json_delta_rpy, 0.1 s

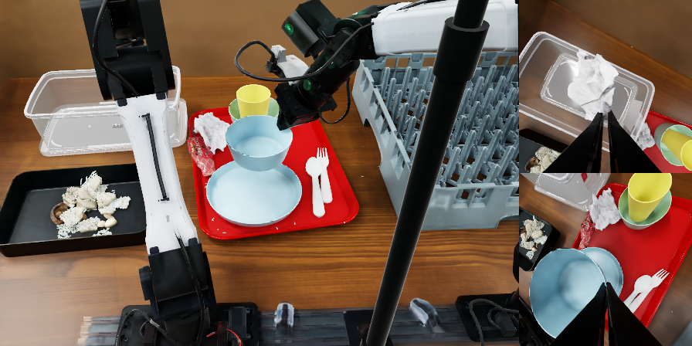R 333 92 148, 30 42 -86, 55 -81 -20, 4. L 533 404 189, 46 18 -87, 47 -88 6, 9. Camera -335 164 626, 75 -3 -67, -4 -100 0

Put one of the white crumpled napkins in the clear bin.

{"right": {"position": {"x": -1.2, "y": 1.5, "z": -12.0}, "rotation": {"roll": -0.1, "pitch": 0.0, "yaw": 0.1}, "grip": 0.00}, "left": {"position": {"x": -0.9, "y": -0.4, "z": -18.0}, "rotation": {"roll": -0.5, "pitch": 1.3, "yaw": 0.1}, "grip": 0.03}}
